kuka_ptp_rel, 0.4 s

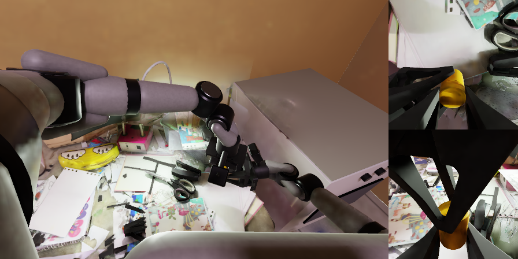R joints 6 44 -21 -103 25 -17 -74, 394 -33 106, -10 99 -9, 100 10 -2, 27. L joints -65 24 -79 -95 -40 -42 -66, 393 -30 136, 0 0 -100, 33 94 0, 27. Torso joints 702. Base. Camera 64 58 618, 72 0 -70, 1 -100 1

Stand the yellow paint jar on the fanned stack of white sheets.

R: PTP_REL {A1 -0.14, A2 -0.16, A3 -0.05, A4 0.21, A5 -0.10, A6 0.00, A7 0.09}
R: GRIP(0.0)
L: PTP_REL {A1 2.25, A2 5.05, A3 -3.08, A4 -13.77, A5 11.23, A6 50.50, A7 -5.82}
L: GRIP(0.0)
